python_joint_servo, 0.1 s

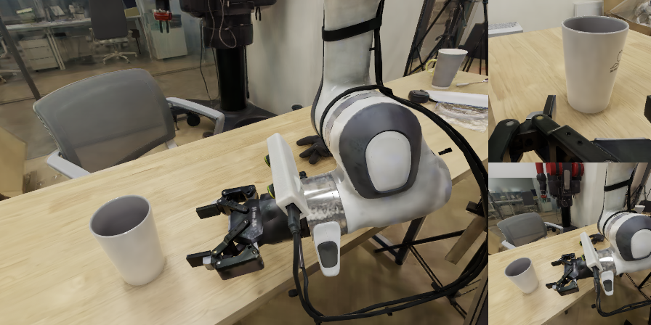R joints -14 60 -2 -130 119 99 -9, 466 98 78, 65 72 -25, 75 -67 0, 83. Camera 203 207 391, 63 -53 -56, -67 -74 -6
arm.servo_j([-0.236, 1.049, -0.036, -2.270, 2.080, 1.728, -0.152])
arm.gripper.move(0.083)

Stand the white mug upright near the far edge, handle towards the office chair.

arm.servo_j([-0.219, 1.067, -0.014, -2.229, 2.103, 1.754, -0.139])
arm.gripper.move(0.084)
